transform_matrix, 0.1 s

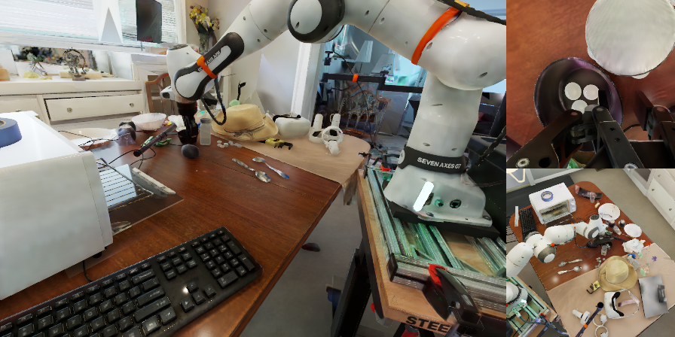R 764 -205 35, 4 -28 -96, -74 64 -22, 31. Camera 248 651 356, 25 -87 -42, -95 -31 8
matrix: -0.676 -0.736 0.045 0.764 -0.716 0.640 -0.278 -0.205 0.176 -0.220 -0.960 0.035; gripper: 0.031

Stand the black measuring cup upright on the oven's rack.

matrix: -0.676 -0.735 0.049 0.767 -0.716 0.639 -0.280 -0.205 0.175 -0.224 -0.959 0.039
